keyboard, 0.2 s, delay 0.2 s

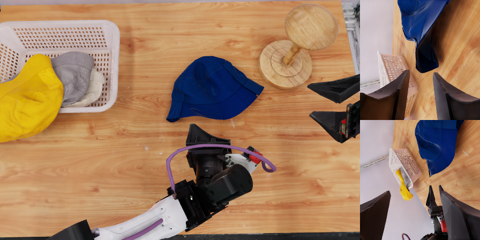R 278 572 209, -43 59 68, 30 81 -51, 72. L 39 722 177, 9 43 90, 21 87 -44, 33. Camera 823, 0 96 28, 100 0 0

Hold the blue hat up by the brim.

L> f1 w1 e1 j3
